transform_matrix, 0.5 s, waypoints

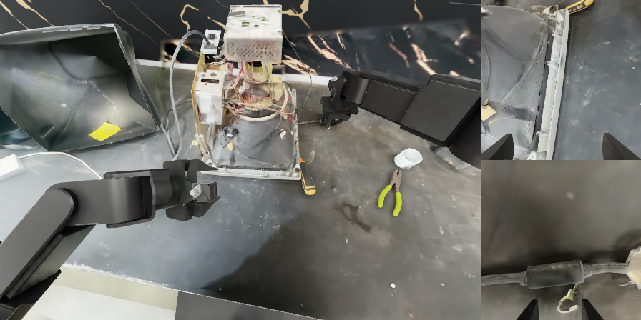R 668 -278 20, 3 1 -100, -1 -100 -1, 27. L 378 82 165, 39 -67 -63, -88 -7 -47, 55. Base. Camera 220 27 540, 50 0 -87, 0 -100 0
right matrix: 1.000 -0.007 0.025 0.668 -0.007 -1.000 0.007 -0.278 0.025 -0.007 -1.000 0.020; gripper: 0.027
left matrix: -0.272 -0.879 0.392 0.378 -0.735 -0.073 -0.674 0.082 0.621 -0.471 -0.627 0.165; gripper: 0.055
base: 0.000 0.000 0.000

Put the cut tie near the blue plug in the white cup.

right matrix: 0.999 -0.009 0.036 0.670 -0.009 -1.000 0.005 -0.280 0.036 -0.006 -0.999 0.020; gripper: 0.028
left matrix: -0.271 -0.879 0.392 0.378 -0.736 -0.074 -0.673 0.083 0.621 -0.471 -0.627 0.165; gripper: 0.056
base: 0.000 0.000 0.001
